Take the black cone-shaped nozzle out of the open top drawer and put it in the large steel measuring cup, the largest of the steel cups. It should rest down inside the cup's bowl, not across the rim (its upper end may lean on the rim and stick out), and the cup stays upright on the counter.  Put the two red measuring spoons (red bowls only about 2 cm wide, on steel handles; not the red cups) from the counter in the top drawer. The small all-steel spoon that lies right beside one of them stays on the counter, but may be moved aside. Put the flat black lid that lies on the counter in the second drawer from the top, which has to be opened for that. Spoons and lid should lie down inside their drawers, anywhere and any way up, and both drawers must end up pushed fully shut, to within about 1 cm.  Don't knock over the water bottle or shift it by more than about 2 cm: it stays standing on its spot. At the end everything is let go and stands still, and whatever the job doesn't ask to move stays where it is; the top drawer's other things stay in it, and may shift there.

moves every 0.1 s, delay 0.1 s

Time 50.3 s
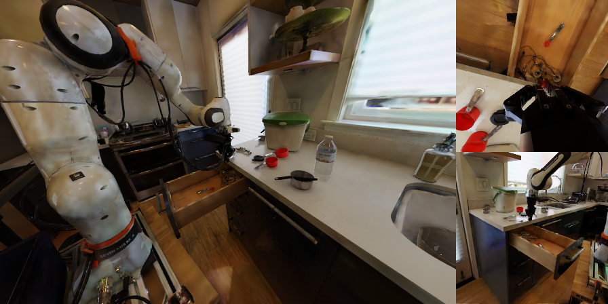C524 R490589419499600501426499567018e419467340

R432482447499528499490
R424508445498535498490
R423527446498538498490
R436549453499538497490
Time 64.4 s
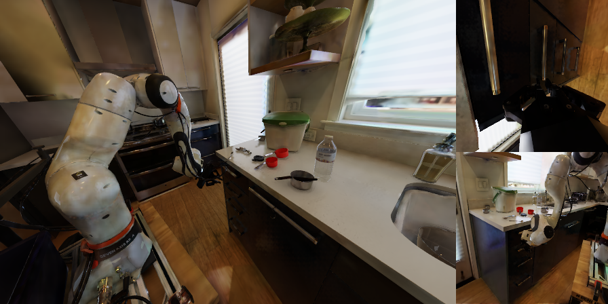C524 R478641436571565527445576465026e433492373

R532539502
R526531508
R521526510
R518522510
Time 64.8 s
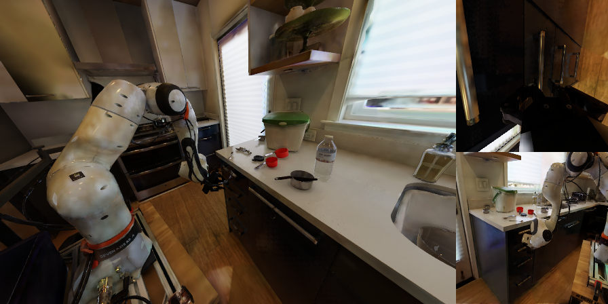C524 R485649434572565525445575464034e438498376

R516519508
R515517507
R515517506
R513515505501501500467
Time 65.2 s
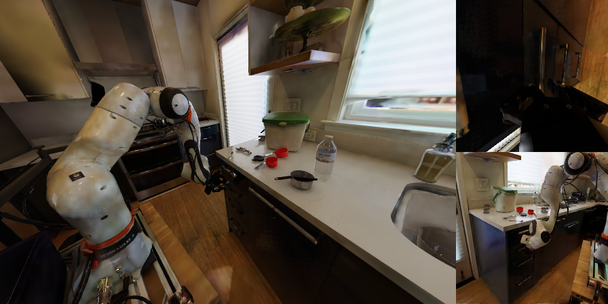C524 R487652435572565525445575464034e439501377

R511514504501500500467
R509512504501500500470
R508512503501500500480
R508512503501501501485
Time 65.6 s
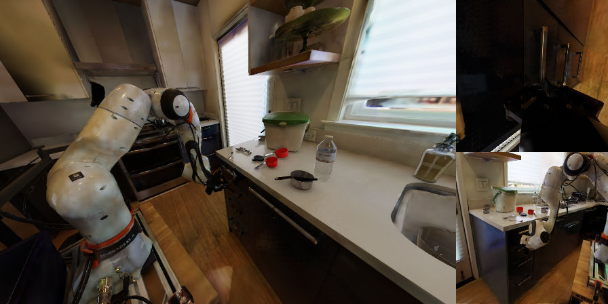C524 R488652436572564525445575464015e440502377

R508511503501501501485
R500511498501501501485
R492510493
R479510484499501504490
R465509476497501507490
R445509463495501510490
R428509452493501513490
R415509444491501515490
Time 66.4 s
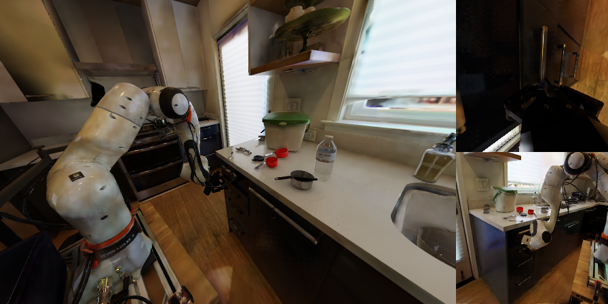C524 R484652433570567525443573463015e439500376

R408509440490502517490
R406509438490502517490
R406509438490501516490
R412509442490501516490
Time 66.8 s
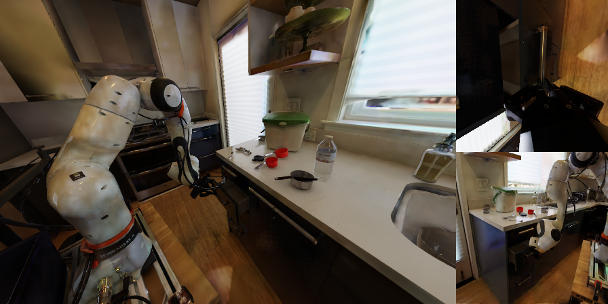C524 R464652420562576520435563458015e434493373

R417510445490501515490
R430510453491502514490
R440510459492502512490
R453510467494502509490
